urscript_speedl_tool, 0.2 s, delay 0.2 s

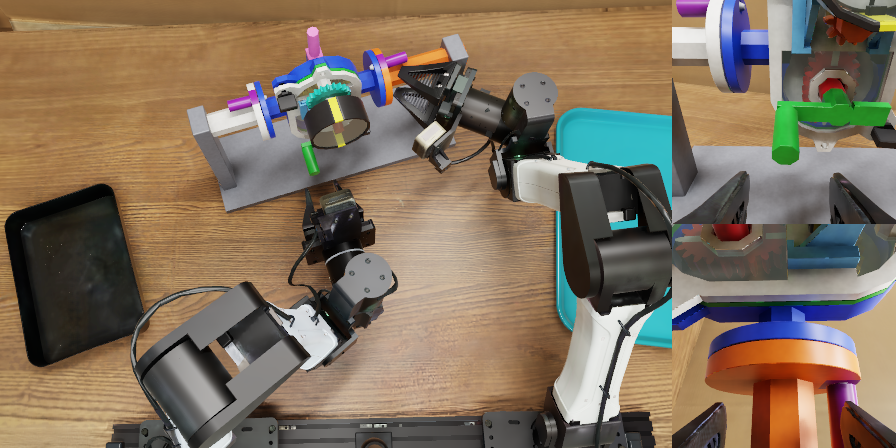R 83 718 467, -91 -3 42, 2 -100 -3, 56. L -38 754 309, -31 7 95, 95 0 31, 39. Camera 908, -2 94 33, 100 2 0

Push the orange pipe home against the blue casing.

speedl(in_tool([0.002, -0.001, 0.001, 0.00, 0.00, 0.00]), a=5) # right
rq_move(102) # right
speedl(in_tool([0.000, 0.000, 0.000, 0.00, 0.00, 0.00]), a=5) # left
rq_move(146) # left
